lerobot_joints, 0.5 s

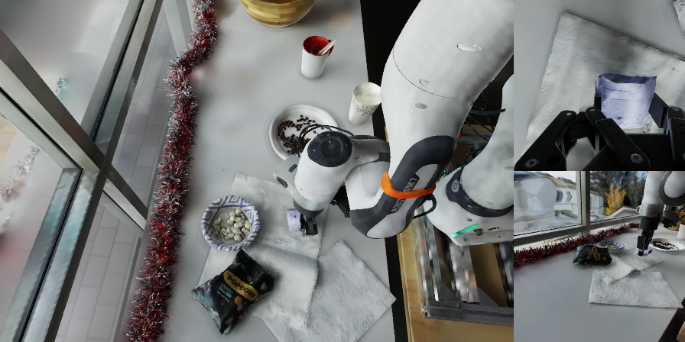R joints 7 18 -1 -160 -2 180 0, 357 43 48, 1 0 -100, -17 99 0, 55. Camera 451 331 851, 4 -46 -89, -100 -9 0
{"j1.pos": 7.3, "j2.pos": 18.1, "j3.pos": -1.4, "j4.pos": -160.1, "j5.pos": -2.4, "j6.pos": 179.6, "j7.pos": -0.4, "grip.pos": 63}

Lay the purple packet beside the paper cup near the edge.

{"j1.pos": 6.7, "j2.pos": 15.7, "j3.pos": -0.9, "j4.pos": -161.0, "j5.pos": -2.2, "j6.pos": 177.5, "j7.pos": -0.6, "grip.pos": 61}
